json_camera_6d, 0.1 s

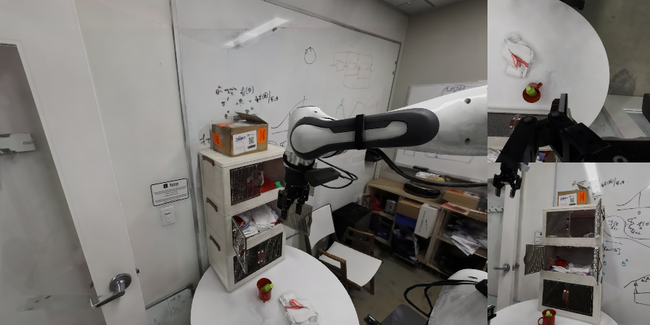R 157 176 637, -5 97 23, -76 11 -64, 74. Camera 1105, -2 -95 -31
{"arm": {"position": [0.157, 0.176, 0.637], "rotation": [0.646, 0.211, -0.734, -0.762, 0.115, -0.638], "gripper": 0.074}}

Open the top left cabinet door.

{"arm": {"position": [0.157, 0.151, 0.681], "rotation": [0.640, 0.298, -0.708, -0.763, 0.137, -0.632], "gripper": 0.070}}
